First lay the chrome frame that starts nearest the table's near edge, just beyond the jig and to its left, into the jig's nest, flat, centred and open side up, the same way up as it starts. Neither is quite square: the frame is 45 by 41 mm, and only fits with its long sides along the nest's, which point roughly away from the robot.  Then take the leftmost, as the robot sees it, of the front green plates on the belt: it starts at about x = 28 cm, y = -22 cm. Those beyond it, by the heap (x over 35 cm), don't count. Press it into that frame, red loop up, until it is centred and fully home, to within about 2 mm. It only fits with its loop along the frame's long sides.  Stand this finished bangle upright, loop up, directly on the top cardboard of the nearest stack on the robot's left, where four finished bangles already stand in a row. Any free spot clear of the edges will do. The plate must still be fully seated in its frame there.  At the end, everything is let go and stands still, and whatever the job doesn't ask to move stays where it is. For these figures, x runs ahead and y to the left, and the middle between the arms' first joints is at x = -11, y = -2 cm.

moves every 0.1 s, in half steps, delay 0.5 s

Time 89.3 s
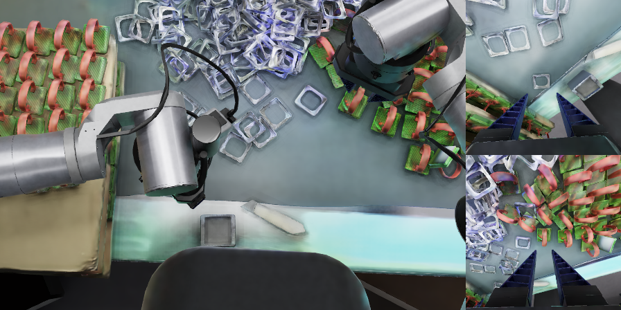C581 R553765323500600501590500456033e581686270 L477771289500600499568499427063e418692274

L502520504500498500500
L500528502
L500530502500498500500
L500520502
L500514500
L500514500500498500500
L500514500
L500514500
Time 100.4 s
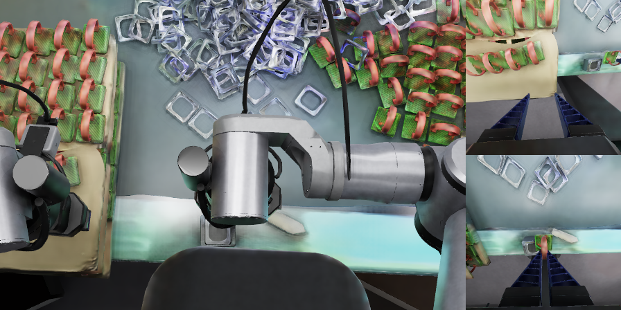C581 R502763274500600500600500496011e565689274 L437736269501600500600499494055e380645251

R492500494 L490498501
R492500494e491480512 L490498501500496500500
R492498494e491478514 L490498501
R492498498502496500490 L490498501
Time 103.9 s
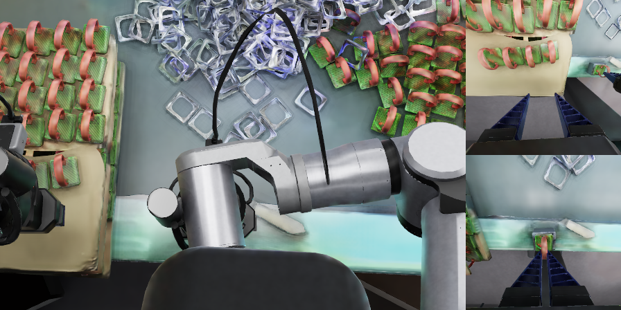C581 R494767268499600501600501501011e557686277 L431735270501600500600499501055e378640244

hold
hold
hold
R500502500500500500520 L500500500500500500476
R500502500500500500520 L500500500500500500476
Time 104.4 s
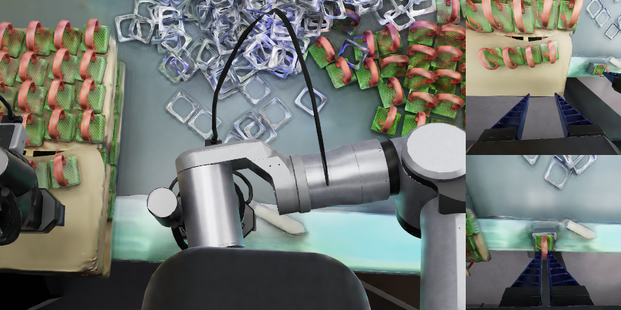C581 R494768268500600501600500501011e557686277 L431735270501600500600499501055e378640244

R500502500500500500514 L500500500500500500487
hold
hold
hold
hold
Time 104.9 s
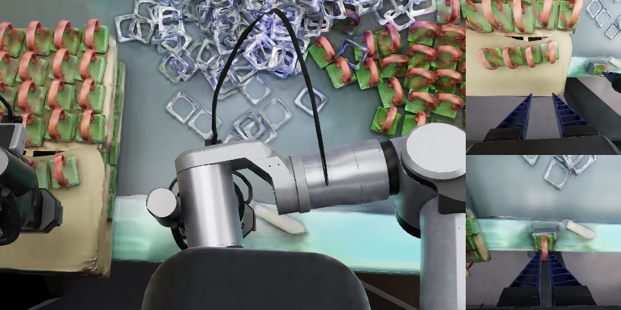C581 R494768268500600501600500500028e557686277 L431735270501600500600499501033e378640244

R500484500
R500466500
R510444503
R524434507504502502500
R518452507
R534472506504500500500 L514504499
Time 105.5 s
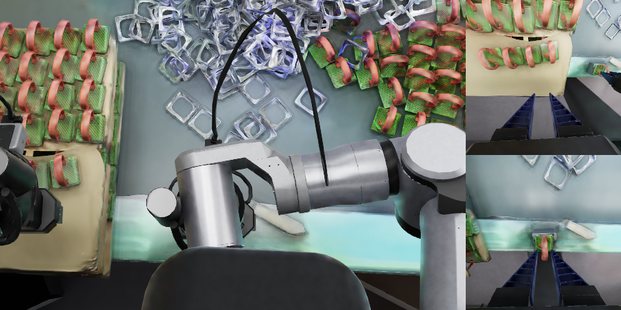C581 R494766267500600500600500501030e558685278 L431735270501600500600499501032e378640244

R561480511e556468501 L528506499
R571482512504500500500e570464496 L536506498
R544488508 L524504499
R544490506502500500500 L534504500
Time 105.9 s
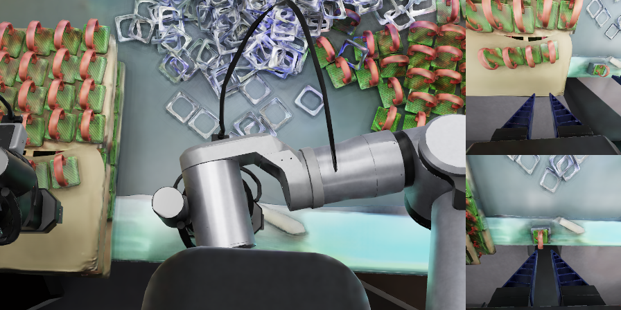C581 R497756268499600502600501500030e563681279 L431735270501600500600499501032e379641245

R561488509504502500500 L550508499
R573488508 L560510499
R544490504 L538506498
R546490506502500500500 L542506498
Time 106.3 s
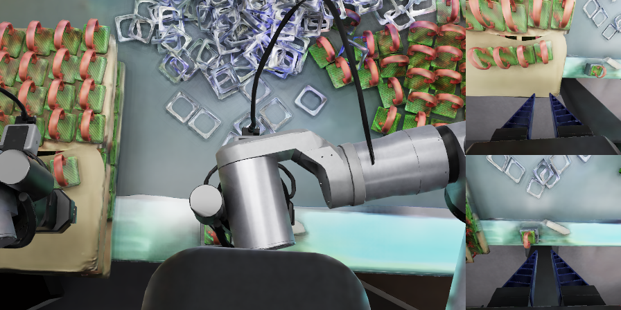C581 R508753270500600504600501499030e573676278 L436736269501600500600499502032e380646251

R560488507504500500500 L556510499
R571488508504502500500 L566512499
R544492506 L542508500e538540536
R544492506502502500500 L546508500e542540536
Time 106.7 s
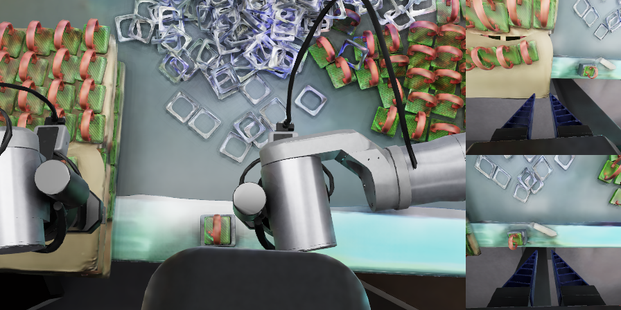C581 R520751272500600506600500498030e585672274 L446737269501600500600499501032e385653260

R558488507504502500500 L562512499
R567488509 L568512499
R558490507502502500500 L568512501
R554490507 L570512500
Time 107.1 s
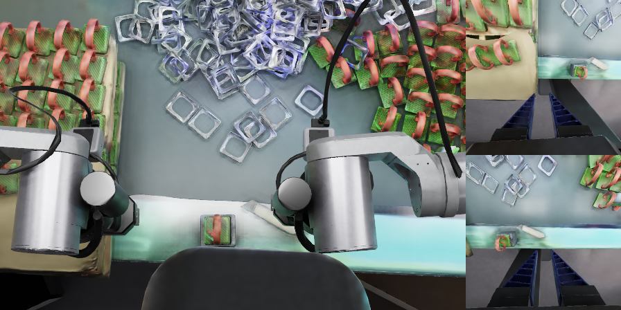C581 R532749274500600508600500498030e595667268 L456739269501600500600499501032e394661270

R552490505502502500500 L568512501
R548490506504502500500e534480454 L564518501e572506530
R542492504e528482457 L564524501e571502526
R538494504 L562526501
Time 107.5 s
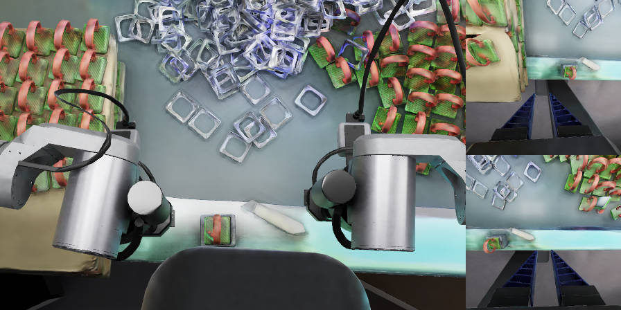C581 R544747276500599511600500497030e605661261 L470741269501600500600499502032e406668278

R534494504502502500500 L552540499
R530494504 L540554498
R526494503 L530556496
R516496501 L518536495
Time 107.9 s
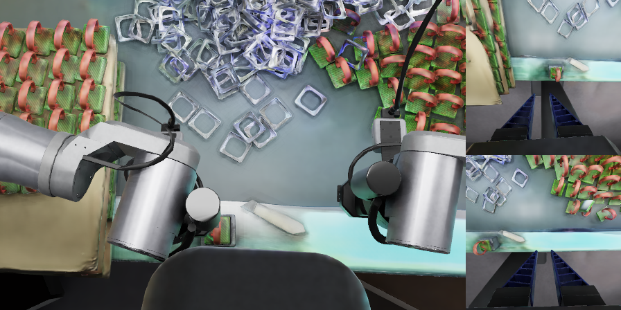C581 R555746277500599512600500497030e612655251 L486745269501600500600499501032e422673284

R510498501 L506532498
R508498502 L504534498
R508498502 L502534496
R506498502 L502528496
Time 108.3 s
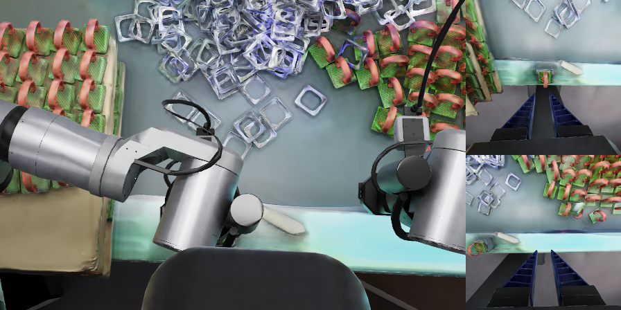C581 R560745278500599513600500497030e614652247 L493754269501600500600499501032e430677285

R506498500502500500500 L500524496
R506498500 L502518496
R504498500 L502516498
L502514498
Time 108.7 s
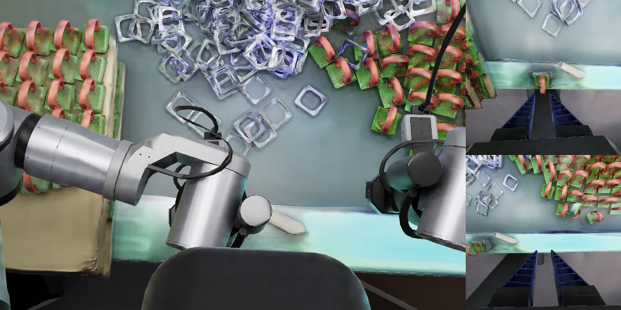C581 R562744278500599513600500496030e615651245 L494761269501600500600499501032e432681284

R504498500 L502514496
R504498500 L502516496
L502512498
L502506498
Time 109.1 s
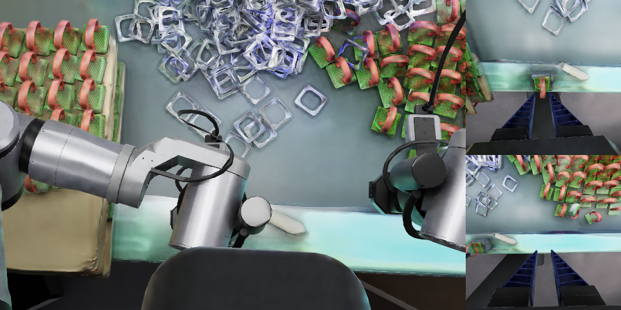C581 R562744278500599514600500496030e615650244 L494764269501600500600499501032e432683283

L502504498
L502502496
L502502496
hold
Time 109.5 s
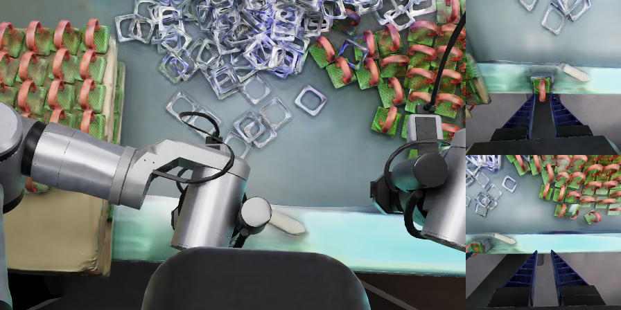C581 R563744278500599514600500496030e616650244 L494766269501600500600499502032e432684283

hold
hold
L500500500500500500468
L500500500500500500468
L500500500500500500483
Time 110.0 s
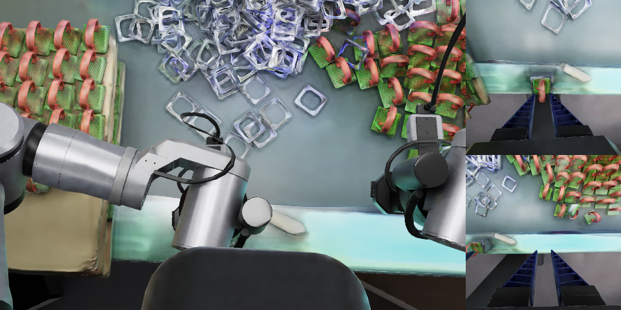C581 R563744278500599514600500496030e616650244 L495767269501600500600499501032e432684283

L500500500500500500489
L500500500500500500489
L500500500500500500489
L500492500
L500484500
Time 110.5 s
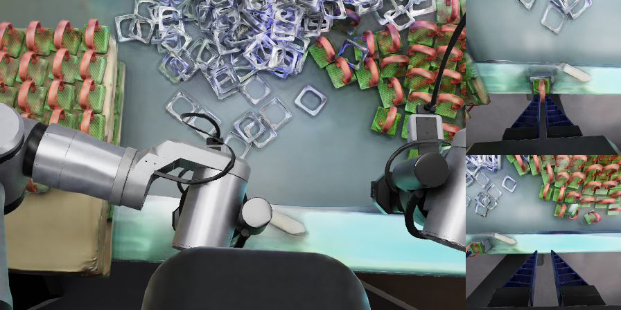C581 R563744278500599514600500496030e616650244 L495767269501600500600499501011e432684283

L500462502
L500444502
L496420504
L492404504
L468404506502498500490
L442412503
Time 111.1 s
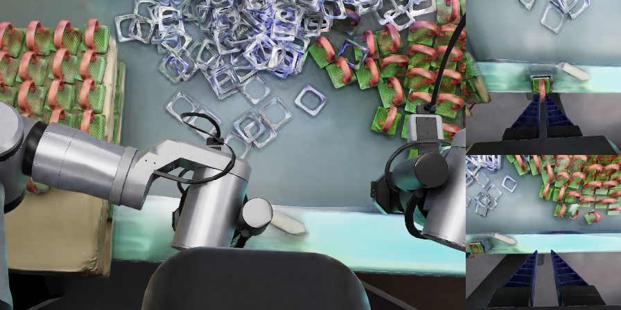C581 R563744278500599514600500496030e616650244 L494763268500600499600500501011e432682284

L430446502
L432474501e425458484
L430486496500498500490e425460478
L456490498
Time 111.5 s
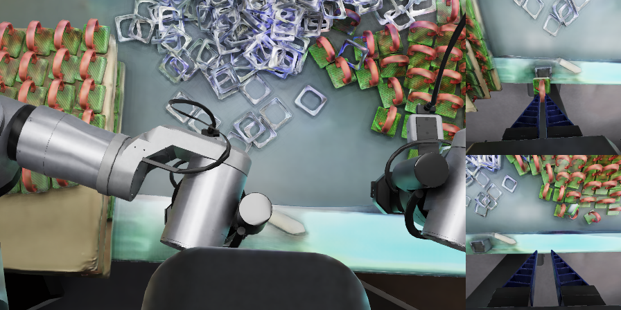C581 R563744278500599514600500496030e616650244 L491746268500600499600500502011e428673286

L456496496
L440498497
L428500496
L454500496
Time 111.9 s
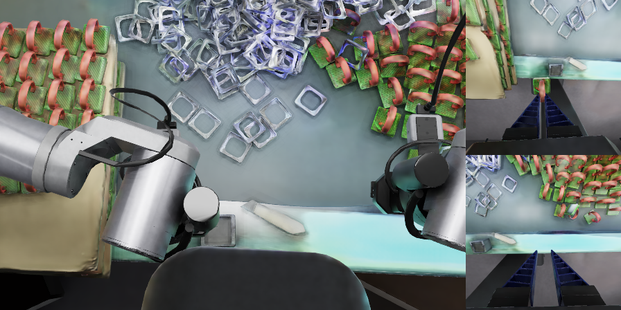C581 R563744278500599514600500496030e616650244 L476738269500600500600500504011e415665283

L454498498
L440498499500498498490
L428500498
L454500496
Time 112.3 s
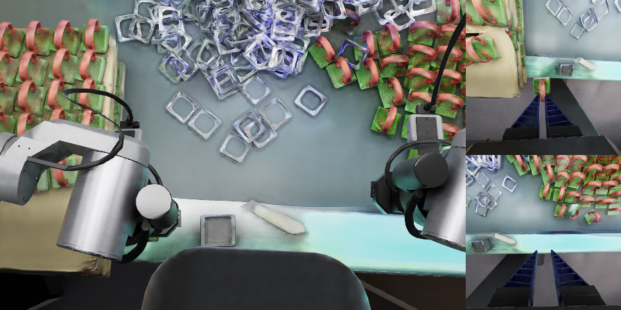C581 R563744278500599514600500496030e616650244 L465737268500600500600500503011e402661277

L454498498
L440498501
L434500501
L454500500
